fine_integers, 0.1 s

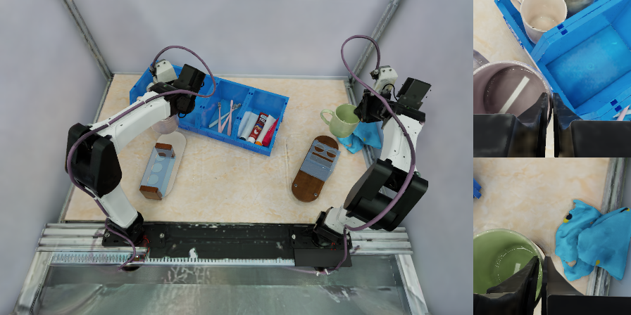R 371 -427 228, 82 16 -54, 19 -98 1, 7. L 412 201 202, 70 48 -53, 59 -80 6, 5. Camera -184 -14 874, 49 -1 -87, 1 -100 2
37127,-42733,22777,-26744,-2637,-14539,732,41189,20053,20165,-23992,-8380,-13670,479

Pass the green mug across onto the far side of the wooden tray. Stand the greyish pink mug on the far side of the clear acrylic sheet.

37949,-42477,23133,-26351,-2922,-14834,0,41267,19894,20595,-24023,-8425,-13776,0
